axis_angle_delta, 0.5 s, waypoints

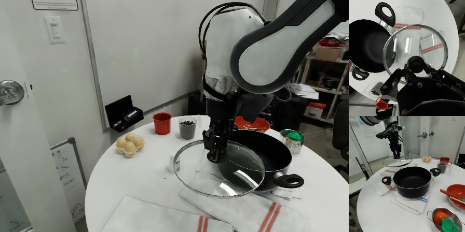R 621 74 186, -5 -1 -100, 5 100 -1, 47. Camera 453 513 525, 52 -73 -45, -81 -59 1

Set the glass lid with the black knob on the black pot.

position: -6.4 -18.3 0.5; rotation: 0.65 0.04 0.76 2.5; gripper: 0.7
